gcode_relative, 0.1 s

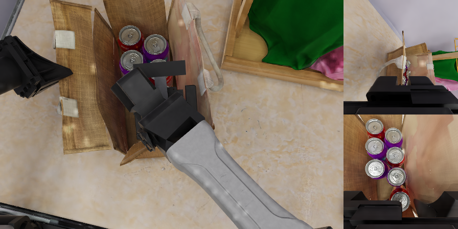R 299 38 121, 44 4 -89, 26 -96 8, 73. L 341 259 207, 74 -39 -54, 24 -60 76, 2. Camera 147 -3 762, 27 6 -96, 22 -98 0

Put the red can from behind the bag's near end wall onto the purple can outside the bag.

T1 G91 G1 X0.0 Y0.0 Z0.0 A0.0 B0.0 C0.0 S74.0
T2 G91 G1 X0.0 Y0.0 Z0.0 A0.0 B0.0 C0.0 S0.0
